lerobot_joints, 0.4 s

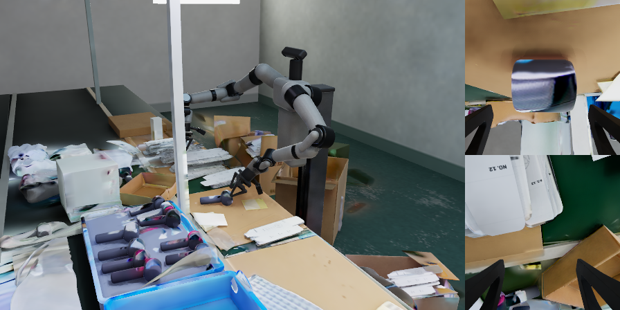R joints -33 54 -23 -88 -77 -76 -34, 454 -312 164, 12 13 -98, 2 99 13, 66. L joints -15 65 -70 -129 -127 -9 -43, 328 77 66, 65 -22 -73, 32 95 -1, 88. Camera 928 1691 869, -33 -88 -34, -94 35 0
{"right_j1.pos": -32.6, "right_j2.pos": 54.4, "right_j3.pos": -23.3, "right_j4.pos": -87.8, "right_j5.pos": -77.2, "right_j6.pos": -76.1, "right_j7.pos": -33.6, "right_grip.pos": 74, "left_j1.pos": -15.4, "left_j2.pos": 65.3, "left_j3.pos": -70.4, "left_j4.pos": -129.5, "left_j5.pos": -126.9, "left_j6.pos": -9.4, "left_j7.pos": -43.0, "left_grip.pos": 98}

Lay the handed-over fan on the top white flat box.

{"right_j1.pos": -32.6, "right_j2.pos": 54.4, "right_j3.pos": -23.3, "right_j4.pos": -87.8, "right_j5.pos": -77.2, "right_j6.pos": -76.1, "right_j7.pos": -33.6, "right_grip.pos": 74, "left_j1.pos": -17.5, "left_j2.pos": 58.7, "left_j3.pos": -71.5, "left_j4.pos": -120.7, "left_j5.pos": -125.7, "left_j6.pos": -8.8, "left_j7.pos": -41.5, "left_grip.pos": 94}
